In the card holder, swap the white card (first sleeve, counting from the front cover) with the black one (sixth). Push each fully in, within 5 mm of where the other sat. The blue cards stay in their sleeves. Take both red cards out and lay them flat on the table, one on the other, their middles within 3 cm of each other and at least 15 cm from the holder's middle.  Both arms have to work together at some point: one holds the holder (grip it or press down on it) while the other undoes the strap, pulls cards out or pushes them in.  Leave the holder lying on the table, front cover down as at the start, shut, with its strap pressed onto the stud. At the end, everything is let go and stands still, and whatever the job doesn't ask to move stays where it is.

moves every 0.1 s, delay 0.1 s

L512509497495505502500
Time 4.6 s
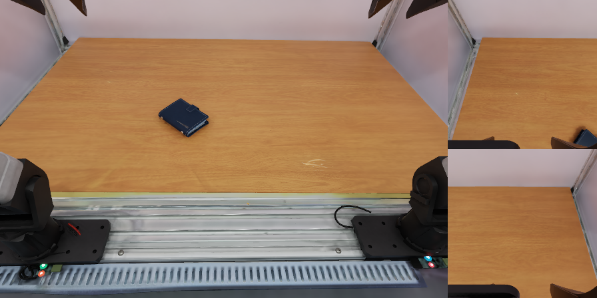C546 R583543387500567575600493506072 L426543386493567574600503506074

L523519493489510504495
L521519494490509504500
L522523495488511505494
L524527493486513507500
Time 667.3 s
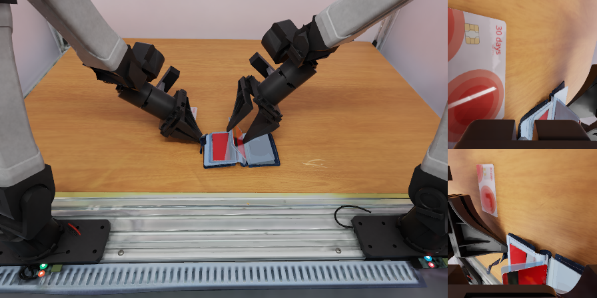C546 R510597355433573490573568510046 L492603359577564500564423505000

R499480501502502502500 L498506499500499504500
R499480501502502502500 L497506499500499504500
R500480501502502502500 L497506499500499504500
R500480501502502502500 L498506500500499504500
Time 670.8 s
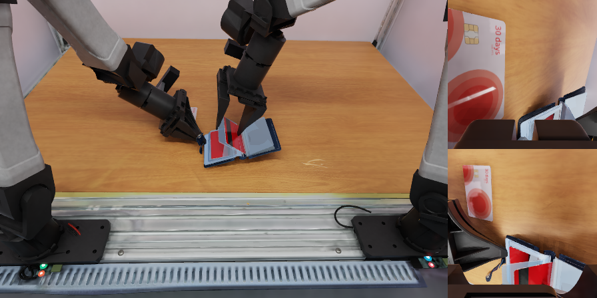C546 R505593355465593496593535513046 L492602359577564500564423505000

R501521501499501484500 L497507499500499504500
R501521501499501483500 L497507499500499504500
R501522501500501483500 L497507499500499504500
R501523501500501483500 L497507499500499504500
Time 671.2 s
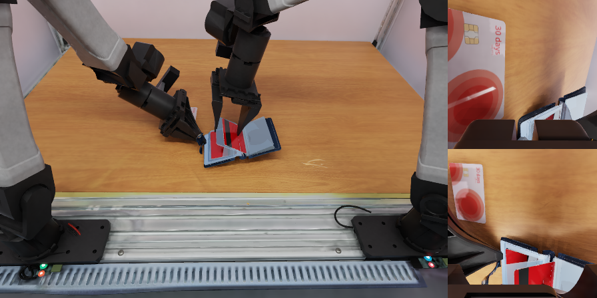C546 R505593355478598496597522514046 L492602359577564500564423505000

R502523501500502482500 L497507499500499504500
R502522501500501487500 L497507499500499504500
R503521501500502491500 L497507499500499504500
R504519501499502494500 L497507499500499504500
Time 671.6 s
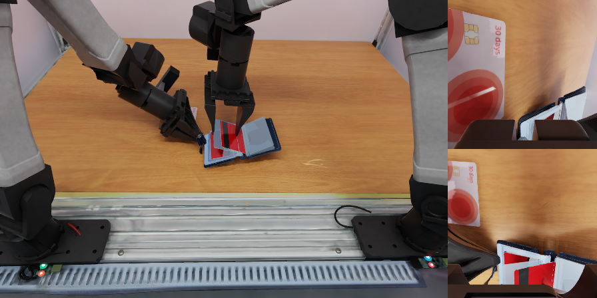C546 R504594355490599497598511514046 L492602359577564500564423505000

R504518501499501494500 L497507499500499504500
R504518501499501494500 L497507499500499504500
R504518501499501495500 L497507499500499504500
R504516500499502496500 L497507499500499504500
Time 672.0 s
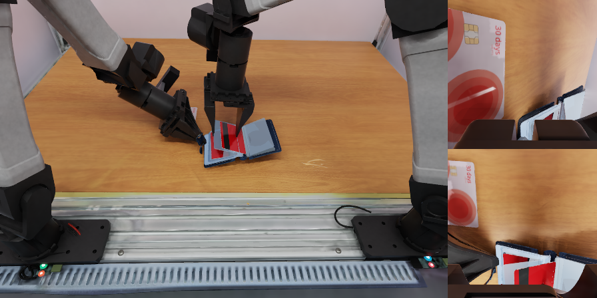C546 R504595355492600497599508514046 L492602359577564500564423505000

R502510500499502497500 L497507499500499504500
R501506500 L497507499500499504500
R500504500 L497507499500499504500
L497507499500499504500
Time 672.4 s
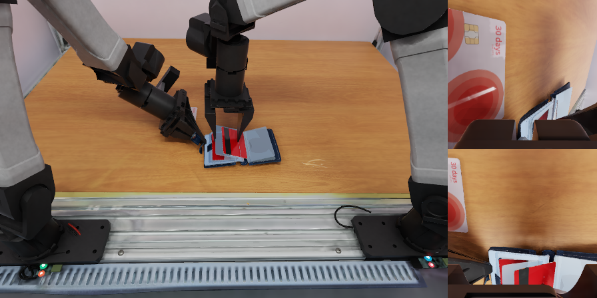C546 R505598355496600496599505514046 L492603359577564500564423505000

L497507499500499504500
L497507499500499504500
L497507499500499504500
L497507499500499504500
L497507499500499504500
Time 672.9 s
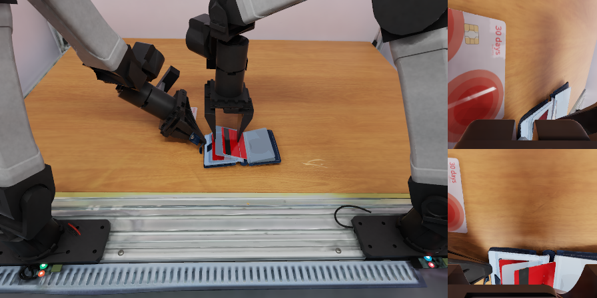C546 R505598355496600496599505513046 L492603359577564500564423505000

L497507499500499504500
L497507499500499504500
L497507499500499504500
L497507499500499504500
R500501499500500498500 L497507499500499504500
R500502499500499495500 L497507499500499504500
R500503500500500492500 L497507499500499504500
R502503501501500490500 L497507499500499504500
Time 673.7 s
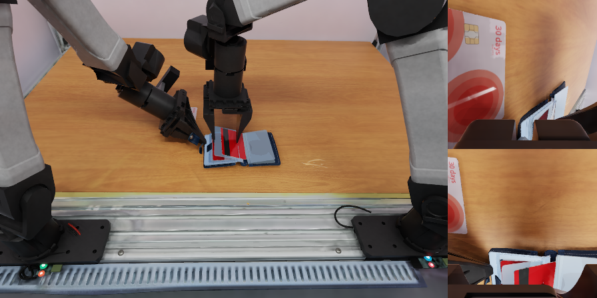C546 R504599355498600496599503513046 L492603359577564500564423505000

R502501502501500493514 L497507499500499504500
R502500502501500496500 L497507499500499504500
R503499501501499497506 L497507499500499504500
R503499499500498497494 L497507499500499504500
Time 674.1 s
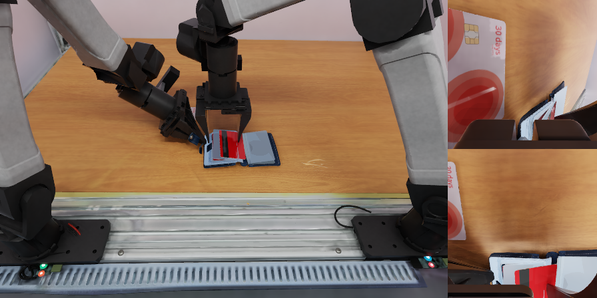C546 R503599356503600497599497511059 L492603359577564500564423505000

R504493498499497500500 L497507499500499504500
R503488497499497503500 L497507499500499504500
R503483497499497505500 L497506499500499504500
R504478496499497507500 L497507499500499504500
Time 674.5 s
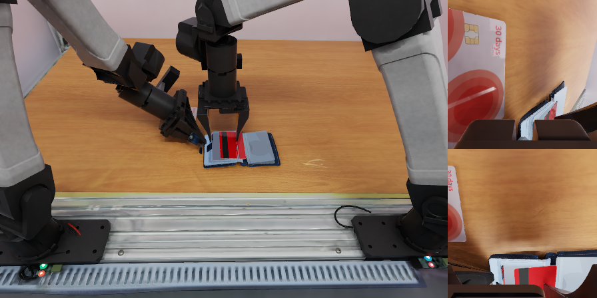C546 R504599356504600498599496510054 L492603359577564500564423505000

R504479495499497506500 L497507499500499504500
R505480495499497505500 L497507499500499504500
R505485495499497504500 L497507499500499504500
R506488494498497503500 L497507499500499504500
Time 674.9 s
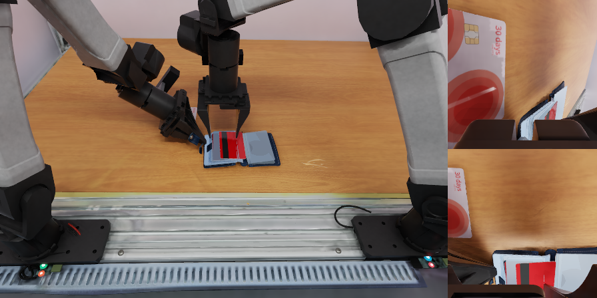C546 R503597356501600498599499511054 L492603359577564500564423505000

R506488494498497503500 L497507499500499504500
R506489495499497502500 L497507499500499504500
R504490496499498502500 L497507499500499504500
R502494497 L497507499500499504500
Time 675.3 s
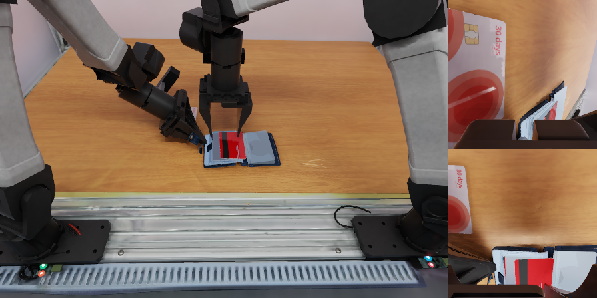C546 R504595356499600498599501512054 L492603359577564500564423505000

R502498498 L497507499500499504500
R502501498 L497507499500499504500
R502501499 L497507499500499504500
L497507499500499504500
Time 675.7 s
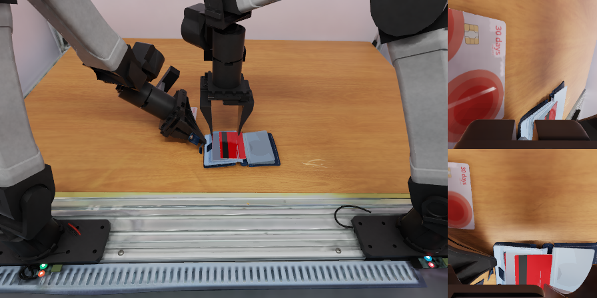C546 R504594355498600497599502513054 L492603359577564500564423505000

L497507499500499504500
L497507499500499504500
R505499500500500507495 L497507499500499504500
R510498500500500515495 L497507499500499504500
R513495500499500521490 L497507499500499504500
R513491499498499523490 L497507499500499504500
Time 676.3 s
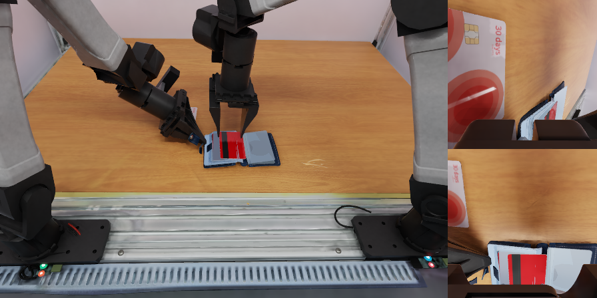C546 R508595355490599497599510512046 L492603359577564500564423505000

R511492496498498523495 L497507499500499504500
R509494494497497524490 L497507499500499504500
R509495493497496524490 L497507499500499504500
R510494493497496524490 L497507499500499504500
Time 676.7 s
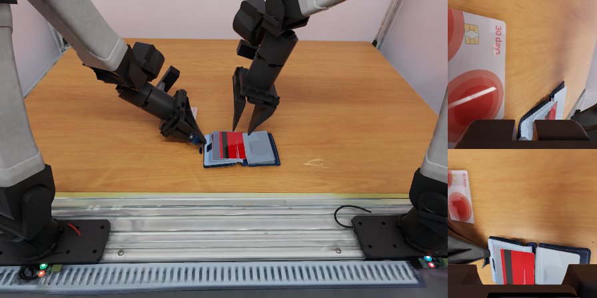C546 R513593356465594497593535510026 L492603359577564500564423505000

R507497493497496523493 L497507499500499504500
R504500494497496523490 L497507499500499504500
R503504494497496522500 L497507499500499504500
R504505492497496521496 L497507499500499504500
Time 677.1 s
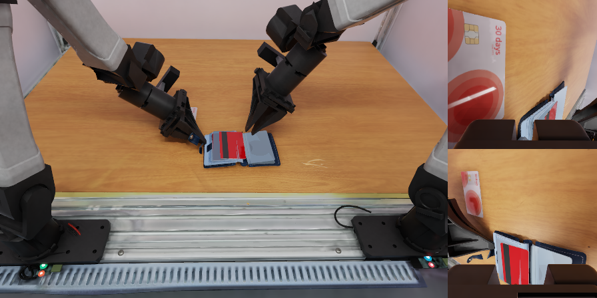C546 R517594356444583496582556509016 L492603359577564500564423505000

R504504493498497521494 L497507499500499504500
R503502494498497522500 L497507499500499504500
R504502494498497522500 L497507499500499504500
R505503493497497521500 L497507499500499504500
